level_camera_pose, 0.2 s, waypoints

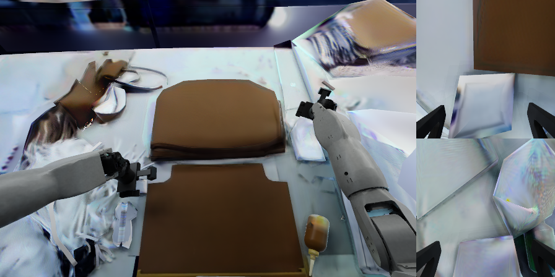R 464 739 592, 25 79 56, 91 1 -41, 89. L -284 779 272, 11 99 1, 12 -1 -99, 79. Base. Head 0 58. Camera 812, -1 85 53, 100 1 0
R616685398525579556591501459089 L429695318511599501512499401079 B500500500 E500500

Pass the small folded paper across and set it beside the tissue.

R616685398525579556591501459090 L429697318510599500511499401080
